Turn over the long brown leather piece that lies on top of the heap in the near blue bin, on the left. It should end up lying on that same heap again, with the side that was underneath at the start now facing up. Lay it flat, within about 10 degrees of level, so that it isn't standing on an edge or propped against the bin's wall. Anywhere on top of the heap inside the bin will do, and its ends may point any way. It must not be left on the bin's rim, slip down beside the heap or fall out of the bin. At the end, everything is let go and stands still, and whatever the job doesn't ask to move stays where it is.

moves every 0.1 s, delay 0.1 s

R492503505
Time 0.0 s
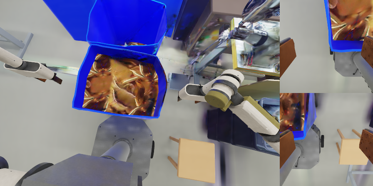C574 R563649284500600502599500488084 L378650310499600500599501486084

R484507509
R467515518
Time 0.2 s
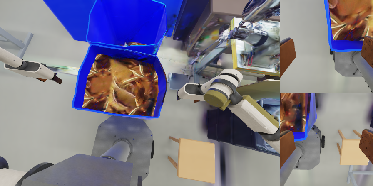C574 R561649285500600502599500488084 L378650310499600500599501486084

R454522526
R447527529
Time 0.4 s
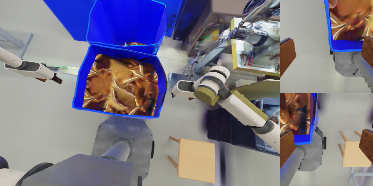C574 R554653290500600502599500487084 L378650310499600500599501486084

R445530530498498500500
R445534529
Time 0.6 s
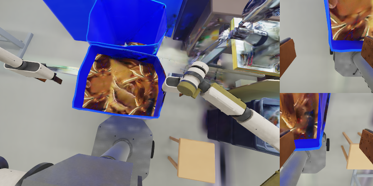C574 R543658297500600502599500487084 L378650310499600500599501486084

R446537528
R449542526
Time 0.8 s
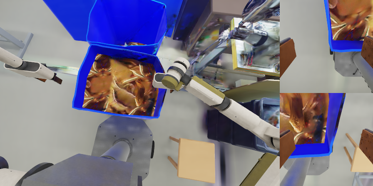C574 R532665304500600501599500488084 L378650310499600500599501486084

R451545524498499500500
R455551521497499500500
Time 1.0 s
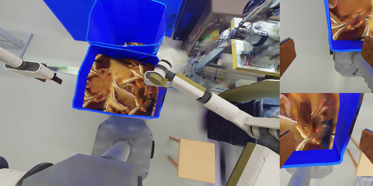C574 R522673310500600501599500488084 L378650310499600500599501486084

R459555519
R466559514
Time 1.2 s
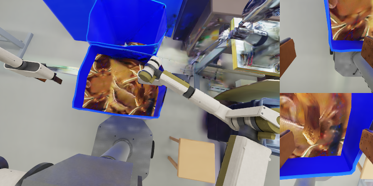C574 R514684315500600500599500487084 L378650310499600500599501486084

R471563511498498500500
R481558505
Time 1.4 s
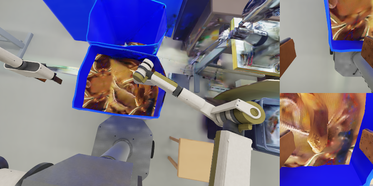C574 R508696319500600499599500488084 L378650310499600500599501486084

R488550500
R493534498
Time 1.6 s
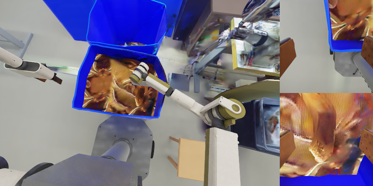C574 R505707320500600498599500488084 L378650310499600500599501486084

R497522498
R498510498
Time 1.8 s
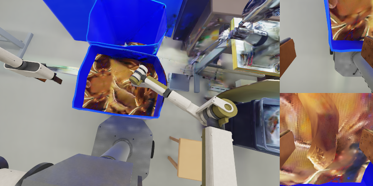C574 R504713320500600498599500488084 L378650310499600500599501486084

R498504498
R498501499
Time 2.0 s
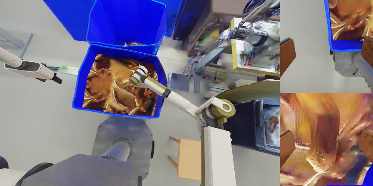C574 R504715320500600498599500488084 L378650310499600500599501486084

R498501499
R498501498
R499501498
hold
R498508498500500501488
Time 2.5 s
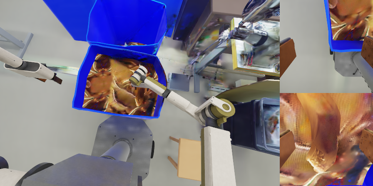C574 R504715320500600498599500489084 L378650310499600500599501486084

R497516497500500501488
R498524496499499501495
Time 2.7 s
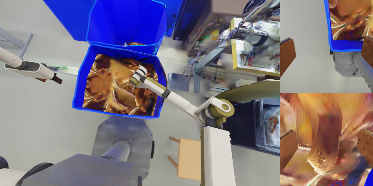C574 R503717320499600498599501489076 L378650310499600500599501486084

R499528497
R499525497
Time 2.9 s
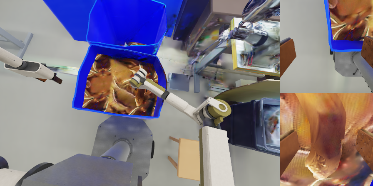C574 R503722320499600498599501490074 L378650310499600500599501486084

R499520498
R499513499
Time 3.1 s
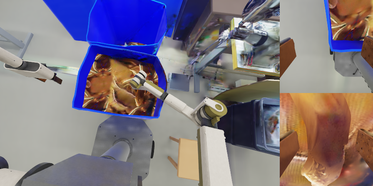C574 R503727319499600497599501490073 L378650310499600500599501486084

R500508498
R500503499
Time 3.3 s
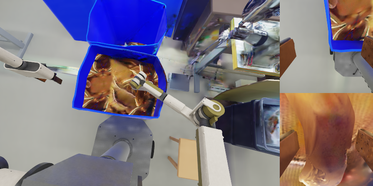C574 R503729319499600497599501490073 L378650310499600500599501486084

hold
hold
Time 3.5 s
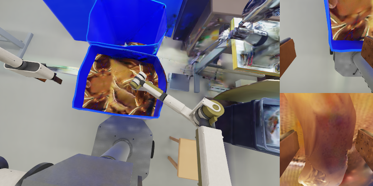C574 R503730319499600497599501490073 L378650310499600500599501486084

hold
hold
R500501500500500501490
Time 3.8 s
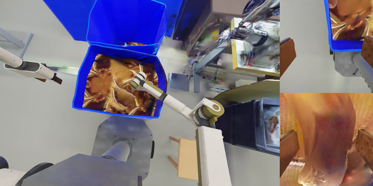C574 R503730319499600497599501490073 L378650310499600500599501486084

R500501500500500501490
R500500500500500500485
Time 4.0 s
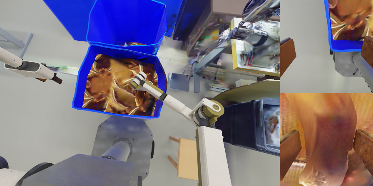C574 R503730319498600498599502490066 L378650310499600500599501486084

R500500499500500500488
R500500500501500500494
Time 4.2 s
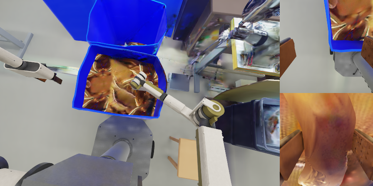C574 R503730319498600498599502490059 L378650310499600500599501486084

R500500500500500500495
R500500500500500500495
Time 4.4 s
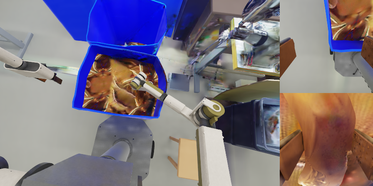C574 R503730319498600498599502490058 L378650310499600500599501486084

R500500500500500500495
R500496500500500500505 L508501502499499498500
R500493500 L516501503498498497500
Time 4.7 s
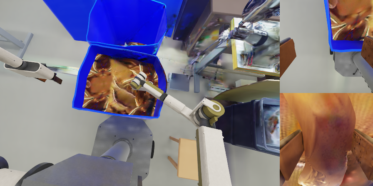C574 R503730319498600498599502490058 L379650311500600500599500486084

R499483500499502503500 L534503506496497493500
R499475500497503506500 L550505509494495489500
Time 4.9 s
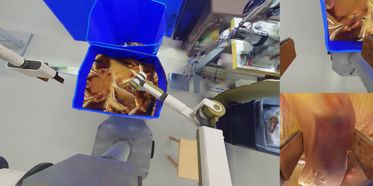C574 R502728319497600497599503489058 L383650312503600498599496488084

R499467500492507516500 L560506510493493486500
R498463499488511524500 L564506510492493485500
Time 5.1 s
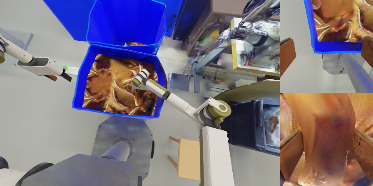C574 R501722318489599493598510486058 L395651314513599494599486493084

R500461500486513526500 L563506510491493484500
R499461500486514526500 L562507510491492484500
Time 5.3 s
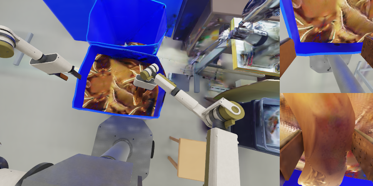C574 R500714317470594485593526476058 L409652316525596489597474500084

R496460499486514526500 L559507509491492484500
R496460498486513526500 L556507507491493484500
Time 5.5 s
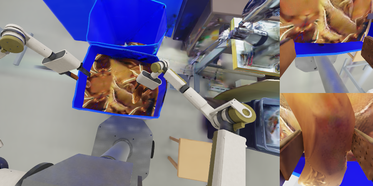C574 R499706316450584479584541464058 L422653318538591485592463508084

R495460497486513527500 L552507505491492484500
R494461496486513527500 L549507505491492484500
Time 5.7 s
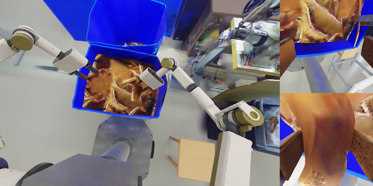C574 R497697316432570477570552452058 L434654320550585481586452516084

R494462495486513527500 L545507504491492484500
R493461495486513527500 L543508503491492484500
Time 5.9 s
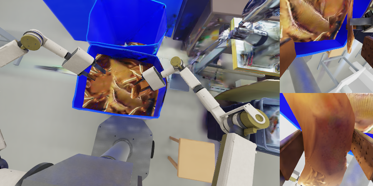C574 R496688315417552478553559440058 L444655321561576480579444525084

R493461494485513527500 L539508501491493484500
R492461493485513527500 L536507501491493484500
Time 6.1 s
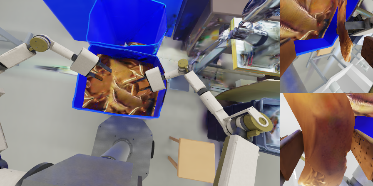C574 R494680314407532482535561429058 L453657322571567479570436533084

R491461492486513526500 L532508500491492484500
R490461491486512527500 L530508499491492484500
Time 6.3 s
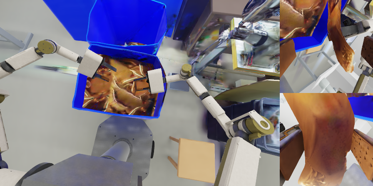C574 R492671313401510489515558420058 L461658323580556479559430541084

R490465491487511524500 L524507498492493486500
R491470492488510521500 L519506497493494487500
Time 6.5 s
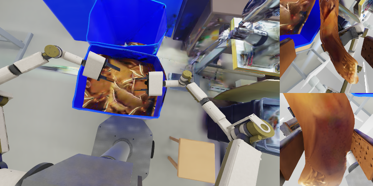C574 R489662311400490498497551414058 L467659322587545481548427548084

R494479494492506515500 L511505498495496491500
R497489496495503509500 L506504499496497495500
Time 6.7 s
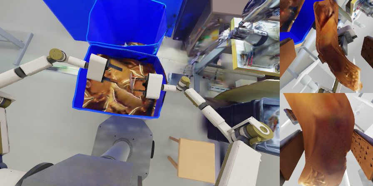C574 R487656309403476505485544411058 L471660322591536483540425553084

R498495498497502504500 L503502500
hold
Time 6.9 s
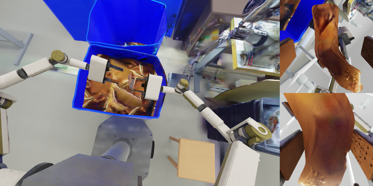C574 R487654309404472508480540410058 L472660322593533484537425556084

hold
hold
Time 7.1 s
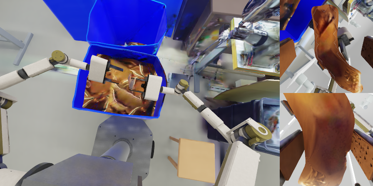C574 R487654309405471509480539410058 L472661322593533484536425556084

hold
L508502496500501500484
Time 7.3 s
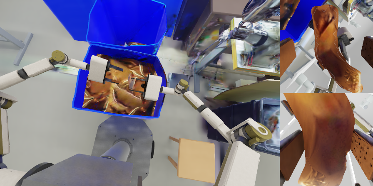C574 R487654309405471509480539410058 L472661322593533484536425556084

L515505492500501500484
L523508491501501500493
